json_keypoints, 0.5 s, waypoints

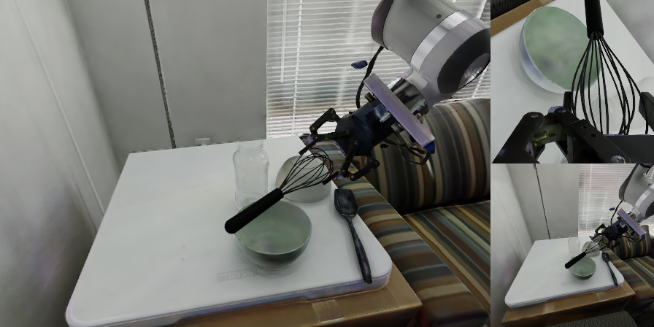R 577 62 152, 42 69 -59, 80 2 60, 70. Camera 311 470 448, 65 -56 -51, -67 -74 -4
{"arm": {"points": [527.0, -20.9, 222.6, 541.3, 61.1, 125.2, 613.2, 63.2, 178.7]}}

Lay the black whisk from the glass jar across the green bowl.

{"arm": {"points": [522.7, -19.1, 188.8, 555.8, 67.6, 108.7, 595.1, 66.6, 139.5]}}
